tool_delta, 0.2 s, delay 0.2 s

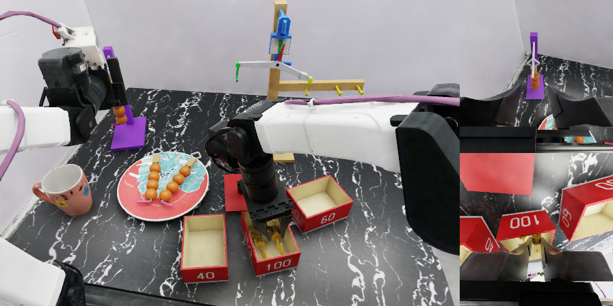R 76 507 322, 19 98 8, 96 -21 19, 21. L -293 345 593, -16 15 98, 99 0 16, 61. Camera 552, -1 68 73, 100 2 0

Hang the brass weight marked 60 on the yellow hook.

R529532439499533507479 L500500500500500500501
